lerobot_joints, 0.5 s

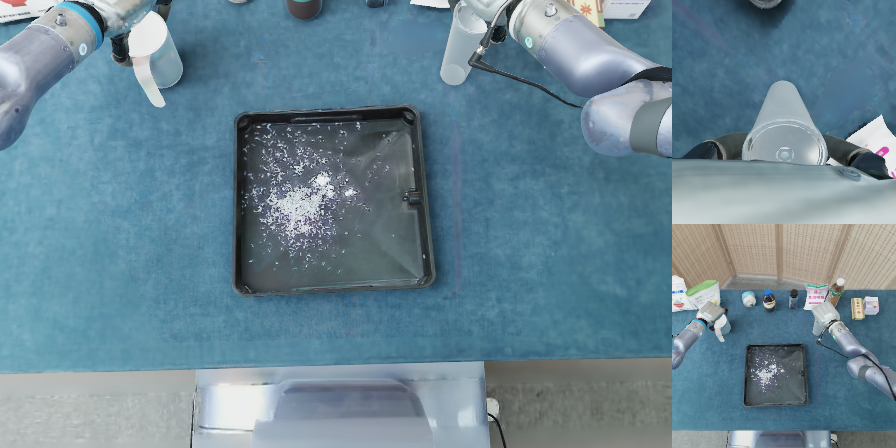R joints 68 -79 5 -61 -56 30 -19, 585 -178 127, 0 0 -100, 76 65 0, 52, tips -21 91 115, -43 137 132, -35 75 73, -49 70 65, -64 71 56. L joints -57 -86 -18 -43 88 17 1, 586 284 91, 0 -1 -100, 87 -49 1, 73, tips 13 82 129, 29 147 143, 37 67 97, 46 70 74, 63 69 66. Camera 147 2 700, 26 0 -97, 1 -100 0
{"right_j1.pos": 68.0, "right_j2.pos": -79.1, "right_j3.pos": 4.9, "right_j4.pos": -61.3, "right_j5.pos": -55.8, "right_j6.pos": 29.7, "right_j7.pos": -19.3, "right_grip.pos": 52, "right_thumb_x.pos": -20.6, "right_thumb_y.pos": 91.4, "right_thumb_z.pos": 115.1, "right_index_x.pos": -42.9, "right_index_y.pos": 137.4, "right_index_z.pos": 131.9, "right_middle_x.pos": -34.6, "right_middle_y.pos": 74.8, "right_middle_z.pos": 73.1, "right_ring_x.pos": -49.1, "right_ring_y.pos": 70.1, "right_ring_z.pos": 64.8, "right_little_x.pos": -63.7, "right_little_y.pos": 71.5, "right_little_z.pos": 55.9, "left_j1.pos": -56.7, "left_j2.pos": -86.3, "left_j3.pos": -18.3, "left_j4.pos": -43.4, "left_j5.pos": 87.8, "left_j6.pos": 16.8, "left_j7.pos": 0.6, "left_grip.pos": 77, "left_thumb_x.pos": 12.7, "left_thumb_y.pos": 81.8, "left_thumb_z.pos": 128.6, "left_index_x.pos": 29.3, "left_index_y.pos": 146.6, "left_index_z.pos": 142.6, "left_middle_x.pos": 37.2, "left_middle_y.pos": 66.5, "left_middle_z.pos": 97.1, "left_ring_x.pos": 46.2, "left_ring_y.pos": 69.8, "left_ring_z.pos": 73.8, "left_little_x.pos": 62.8, "left_little_y.pos": 69.2, "left_little_z.pos": 66.3}

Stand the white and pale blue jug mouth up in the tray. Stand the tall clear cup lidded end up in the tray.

{"right_j1.pos": 68.0, "right_j2.pos": -79.1, "right_j3.pos": 4.9, "right_j4.pos": -61.3, "right_j5.pos": -55.8, "right_j6.pos": 29.7, "right_j7.pos": -19.3, "right_grip.pos": 2, "right_thumb_x.pos": -20.8, "right_thumb_y.pos": 91.0, "right_thumb_z.pos": 115.5, "right_index_x.pos": -42.9, "right_index_y.pos": 137.4, "right_index_z.pos": 131.9, "right_middle_x.pos": -34.6, "right_middle_y.pos": 74.8, "right_middle_z.pos": 73.1, "right_ring_x.pos": -49.1, "right_ring_y.pos": 70.1, "right_ring_z.pos": 64.8, "right_little_x.pos": -63.7, "right_little_y.pos": 71.5, "right_little_z.pos": 55.8, "left_j1.pos": -56.9, "left_j2.pos": -86.3, "left_j3.pos": -17.3, "left_j4.pos": -42.7, "left_j5.pos": 89.4, "left_j6.pos": 17.5, "left_j7.pos": -1.3, "left_grip.pos": 29, "left_thumb_x.pos": 12.7, "left_thumb_y.pos": 81.8, "left_thumb_z.pos": 128.6, "left_index_x.pos": 29.2, "left_index_y.pos": 147.0, "left_index_z.pos": 142.6, "left_middle_x.pos": 37.2, "left_middle_y.pos": 66.5, "left_middle_z.pos": 97.1, "left_ring_x.pos": 46.2, "left_ring_y.pos": 69.8, "left_ring_z.pos": 73.8, "left_little_x.pos": 62.8, "left_little_y.pos": 69.2, "left_little_z.pos": 66.3}
